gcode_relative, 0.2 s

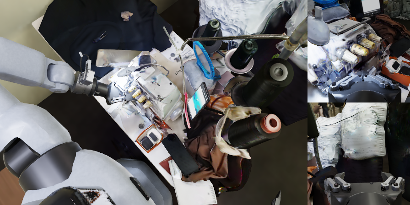R 413 -319 241, 91 29 -29, 30 -96 -3, 90. L 294 263 109, 56 -61 -56, -74 -67 -1, 0. Camera 138 -16 973, 22 25 -94, 75 -67 0

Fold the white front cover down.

T2 G91 G1 X-16.2 Y-0.6 Z-8.5 A0.1 B0.2 C-0.1 S0.0
